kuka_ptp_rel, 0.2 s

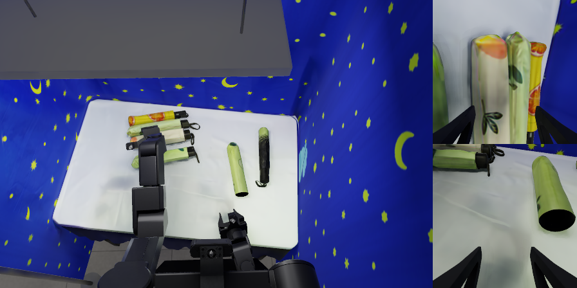R joints 25 3 23 -115 8 -8 26, 294 -68 54, 88 22 -43, 24 -97 1, 53. L joints 41 1 2 70 106 70 37, 611 249 96, 55 36 -75, 77 13 63, 65. Camera -7 2 1287, 44 -3 -90, -3 -100 1

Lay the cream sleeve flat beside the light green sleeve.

R: GRIP(53.6)
L: PTP_REL {A1 0.66, A2 -0.26, A3 -0.29, A4 -4.18, A5 0.01, A6 -2.27, A7 -0.34}
L: GRIP(64.5)
